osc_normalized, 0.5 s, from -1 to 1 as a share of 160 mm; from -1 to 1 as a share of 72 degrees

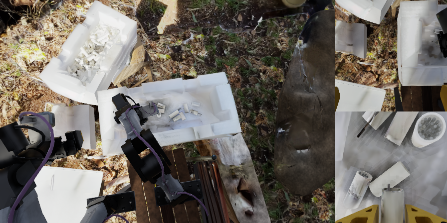R 384 -40 48, 21 -27 -94, -96 -26 -14, 20. L 275 193 386, 47 0 -88, 0 -100 0, 93. Camera 167 -130 973, 23 -3 -97, -16 -99 0

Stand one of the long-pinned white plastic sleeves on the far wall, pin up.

[0.264, -0.520, 0.538, 0.466, -0.044, -0.271, 1.00, 0.000, 0.000, 0.000, 0.000, 0.000, 0.000, -1.00]
